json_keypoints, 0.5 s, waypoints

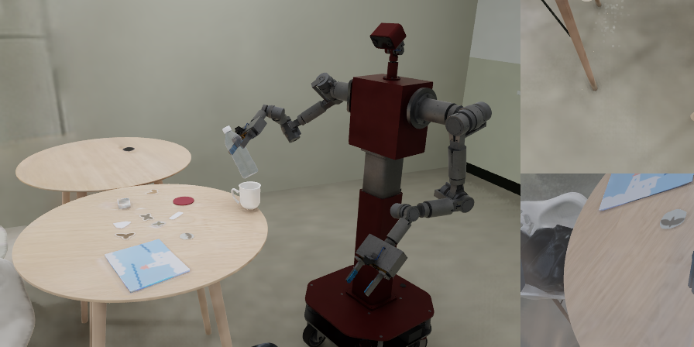R 523 -301 267, 79 51 -34, 27 -79 -55, 63. L 468 370 -36, 75 0 -66, 2 -100 2, 74. Base. Camera 1460 1292 830, -52 -78 -34, -83 55 0
{"right": {"points": [427.6, -362.1, 307.9, 511.4, -268.4, 289.6, 533.9, -334.3, 244.2]}, "left": {"points": [377.4, 370.4, 43.2, 468.5, 323.5, -34.9, 466.8, 417.5, -36.8]}, "base": [0.0, 0.0, 0.000]}

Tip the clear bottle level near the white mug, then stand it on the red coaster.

{"right": {"points": [496.4, -431.3, 307.5, 598.4, -368.4, 268.0, 614.4, -445.0, 264.9]}, "left": {"points": [377.4, 370.5, 43.2, 468.5, 323.6, -34.9, 466.8, 417.6, -36.8]}}
